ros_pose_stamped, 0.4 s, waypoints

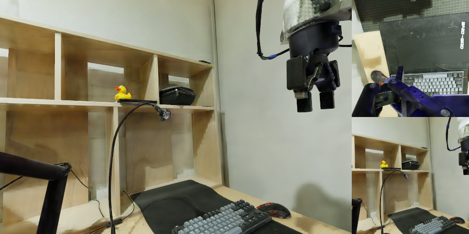R 335 -94 391, 4 -8 -100, 17 98 -8, 87. Camera 239 328 370, 82 -57 7, -57 -82 -5
pose: {position: {x: 0.3347, y: -0.0935, z: 0.3914}, orientation: {x: 0.082, y: 0.995, z: -0.041, w: 0.024}}
gripper: {position: 0.0875}

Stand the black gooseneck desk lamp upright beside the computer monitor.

pose: {position: {x: 0.3717, y: -0.0683, z: 0.4151}, orientation: {x: 0.044, y: 0.998, z: -0.031, w: 0.040}}
